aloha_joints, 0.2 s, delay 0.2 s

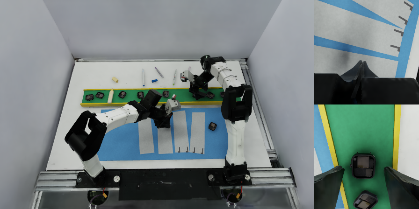R joints 8 133 117 -69 -24 -73, 454 -200 64, 3 41 -91, 99 -12 -2, 62. L joints -42 100 62 -14 35 14, 240 -32 91, -1 -75 -66, -94 -23 27, 0. Camera -162 26 962, 52 0 -86, -1 -100 -1
[-0.741, 1.742, 1.087, -0.249, 0.607, 0.246, 0.00, 0.145, 2.319, 2.034, -1.203, -0.412, -1.274, 0.69]

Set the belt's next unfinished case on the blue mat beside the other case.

[-0.741, 1.742, 1.087, -0.249, 0.607, 0.246, 0.00, 0.149, 2.307, 1.948, -1.119, -0.405, -1.267, 0.69]
